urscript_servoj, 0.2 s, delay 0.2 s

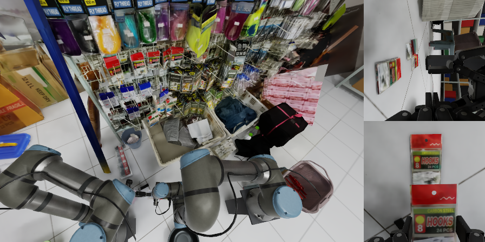R joints -2 -156 -108 4 88 188, 162 186 111, 2 16 -99, -98 17 1, 59. L joints -31 -180 -128 -40 71 86, 169 230 114, -16 -97 -17, -3 -17 99, 3. Camera 49 112 1250, 53 -16 -84, -16 -98 8
servoj([-0.0372, -2.7163, -1.8813, 0.0651, 1.5358, 3.2764]) # right
rq_move(83) # right
servoj([-0.5416, -3.1476, -2.2378, -0.6995, 1.2308, 1.4993]) # left
rq_move(245) # left

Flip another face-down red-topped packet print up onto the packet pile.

rq_move(132) # right
rq_move(130) # left
